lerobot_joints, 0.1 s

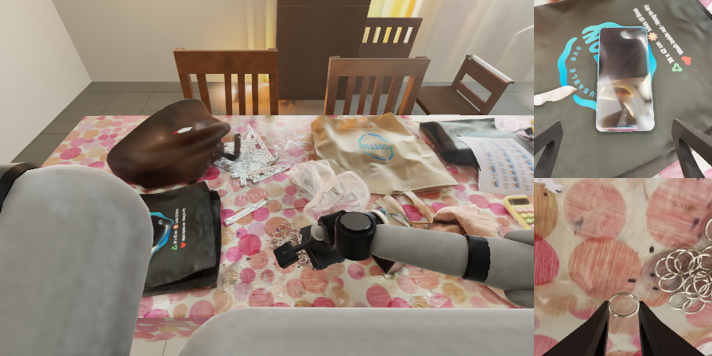R joints -27 40 -71 -116 -49 47 -73, 371 -61 48, -1 -2 -100, 94 35 -2, 23. L joints -15 99 -63 -104 66 -23 -10, 355 426 112, 68 -22 -69, -30 -95 1, 88. Torso joints 698. Base. Camera 64 61 658, 70 0 -71, 1 -100 0
{"right_j1.pos": -26.6, "right_j2.pos": 39.9, "right_j3.pos": -70.9, "right_j4.pos": -116.1, "right_j5.pos": -48.9, "right_j6.pos": 47.2, "right_j7.pos": -73.3, "right_grip.pos": 26, "left_j1.pos": -14.5, "left_j2.pos": 99.5, "left_j3.pos": -63.2, "left_j4.pos": -104.2, "left_j5.pos": 65.9, "left_j6.pos": -22.9, "left_j7.pos": -9.7, "left_grip.pos": 98, "t1.pos": 697.7, "forward.pos": 0.0, "left.pos": 0.0, "turn_left.pos": 0.0}

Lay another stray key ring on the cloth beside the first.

{"right_j1.pos": -26.6, "right_j2.pos": 36.1, "right_j3.pos": -74.0, "right_j4.pos": -116.0, "right_j5.pos": -51.4, "right_j6.pos": 51.1, "right_j7.pos": -74.6, "right_grip.pos": 20, "left_j1.pos": -14.5, "left_j2.pos": 99.5, "left_j3.pos": -63.2, "left_j4.pos": -104.2, "left_j5.pos": 65.9, "left_j6.pos": -22.9, "left_j7.pos": -9.7, "left_grip.pos": 100, "t1.pos": 697.7, "forward.pos": 0.0, "left.pos": 0.0, "turn_left.pos": 0.0}
